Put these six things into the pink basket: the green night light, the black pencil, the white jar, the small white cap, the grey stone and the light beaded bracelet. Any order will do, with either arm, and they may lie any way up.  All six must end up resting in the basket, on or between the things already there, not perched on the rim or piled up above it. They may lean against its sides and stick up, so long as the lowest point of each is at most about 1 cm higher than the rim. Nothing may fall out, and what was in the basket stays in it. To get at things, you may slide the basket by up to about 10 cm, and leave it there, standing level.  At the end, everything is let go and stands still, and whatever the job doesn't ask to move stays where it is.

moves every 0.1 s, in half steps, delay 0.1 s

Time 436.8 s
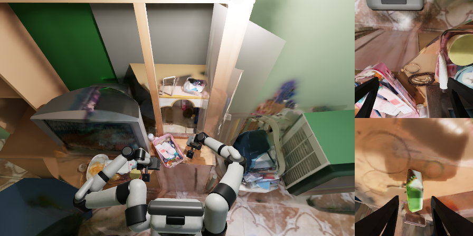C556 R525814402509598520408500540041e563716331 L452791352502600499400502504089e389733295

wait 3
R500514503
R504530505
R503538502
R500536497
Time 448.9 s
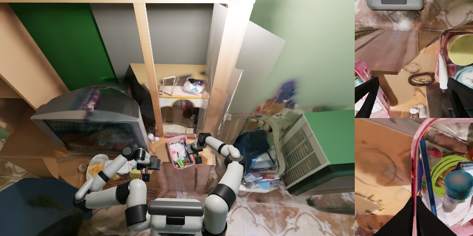C556 R517814390481598511405485474003e562713331 L452791352502600499400502504089e389733295

R524502497502504497497
R520502499
R517502500
R514502500
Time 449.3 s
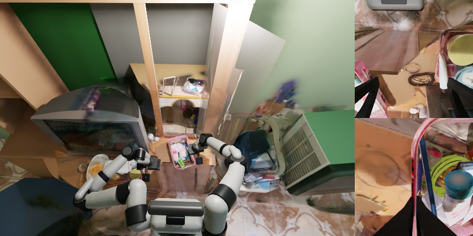C556 R518814389481598511404484476003e563713330 L452791352502600499400502504089e389733295

R514502500501502496517
R514502500501502496517
R512502501500500497514
R504502498
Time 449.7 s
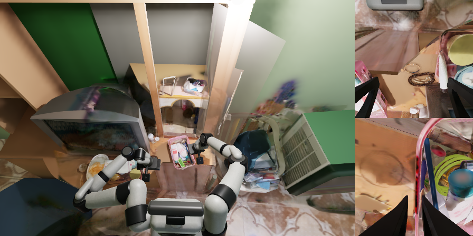C556 R520814390483598512404486476018e564713330 L452791352502600499400502504089e389733295

R501502496
hold
hold
hold
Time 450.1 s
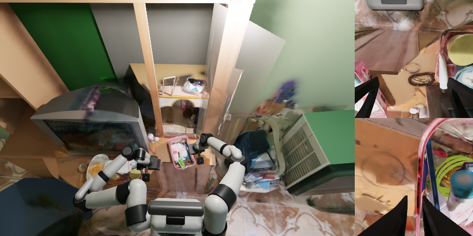C556 R520814390483598512404486476018e564712330 L452791352502600499400502504089e390734295

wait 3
R500474500 L496524519504492501460
R501446498 L494546537509484501460
R502450501 L497540529504486501460e508514506
R522468486503506495500 L500540527504486498467e508504510
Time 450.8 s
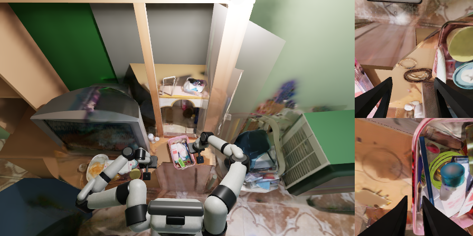C556 R520808390482598512404485476018e565709329 L451796356501600503400501499046e391738295

R537476465500510493500 L492542546510484502483
R543478459499510494500 L487546554512480504495
R550480464502512494540 L501552540508482499500e519532508
R550486460505512493540 L502560536507482500500e520530507
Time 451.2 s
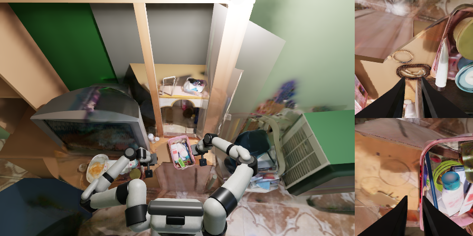C556 R525803383486598512403488481025e571703324 L449805365498600510401500487021e394743296

R549498454502512494540 L495556535506484502500
R552498454500514493528 L503548524506490499500
R552492454503514492516 L506554509
R548494456502512494506 L507554497
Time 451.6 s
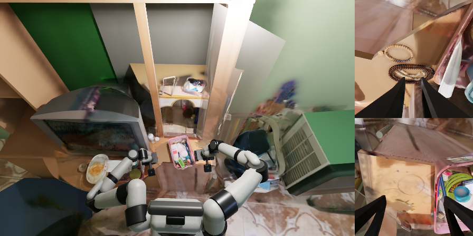C556 R534803373491599514401492488076e578697316 L448815371496599514402499478021e397749297

R548494456502512494500 L506534492
R543494459502512494500 L505510496
R539494462502512494500 L504502498e497492505
R532496476501510496500 Le497490505
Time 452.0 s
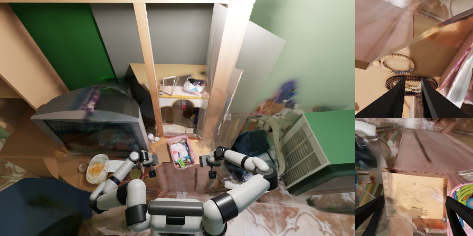C556 R543802364496599515400496496079e583693308 L449821370497599513403500477021e399752296

R524496480501506496500
R520496482502506497500 L494498505
R515498482 L496502502
R516498487500504497500
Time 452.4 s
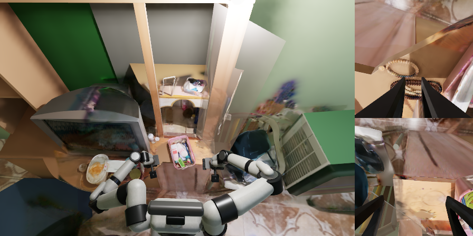C556 R547802359498599515400498500079e585691304 L450821370498599512402501479021e399752297

R513498492
R510498492501502498500
R510500490501502498500
R509500491501502498500
